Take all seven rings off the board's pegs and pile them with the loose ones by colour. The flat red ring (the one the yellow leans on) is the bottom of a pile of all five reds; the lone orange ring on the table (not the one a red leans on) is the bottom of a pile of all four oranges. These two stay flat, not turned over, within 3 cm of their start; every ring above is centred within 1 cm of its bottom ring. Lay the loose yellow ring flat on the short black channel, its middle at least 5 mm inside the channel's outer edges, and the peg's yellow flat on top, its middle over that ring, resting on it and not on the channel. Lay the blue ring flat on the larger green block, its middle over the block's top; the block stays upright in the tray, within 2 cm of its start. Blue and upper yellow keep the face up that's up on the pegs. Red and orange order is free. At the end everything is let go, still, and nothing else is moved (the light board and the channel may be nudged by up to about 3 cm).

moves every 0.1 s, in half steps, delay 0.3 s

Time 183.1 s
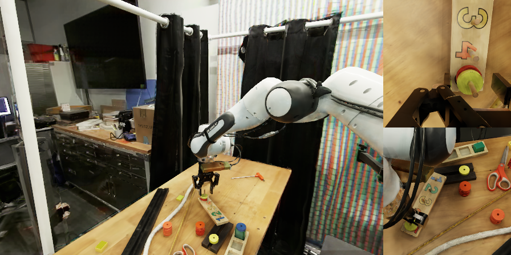C515 R510642451498599486407493465052e571519373

R489516517
R489514517
R489514517
R489514515
R493512511
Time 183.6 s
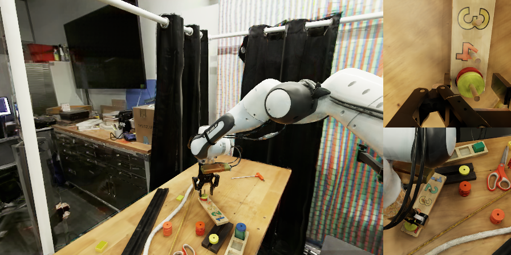C515 R510643451498599486407493465052e571520374

R497508510
R500504506
R502498504
R502496500
R502496498
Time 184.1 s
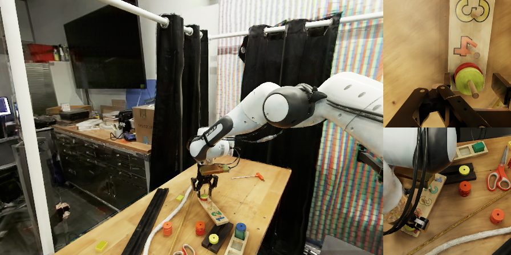C515 R508646452497599488407493465052e570522374

R504498496
R504498496
R504498496
R504498496
R502498496
R502498496
R502498496
R502498496
R502498496
R502498496
R502498496
R502498496
R502498496
R502498498
R502498498500500500460
R502498498500500500460
R502496498500500500460
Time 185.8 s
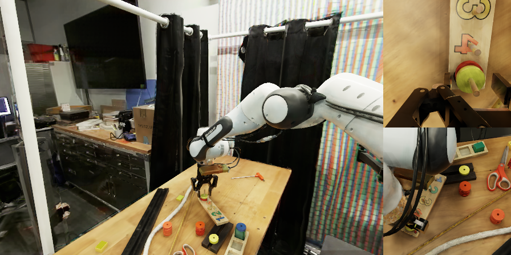C515 R508645453497599488407493465052e570523374

R502496498500500500460
R502498500500500500464
R502498500500500500464
R502500500500500500464
hold
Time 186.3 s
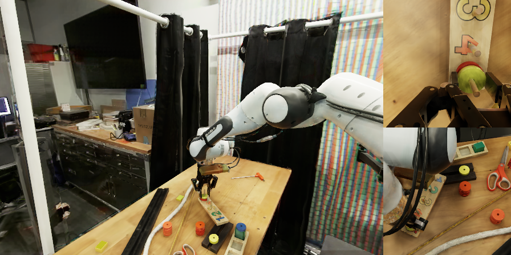C515 R508645452497599488407493465035e570522374

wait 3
R500494500
R502488500
R502480498
R502476496
R502474496
R502474496
R504474498
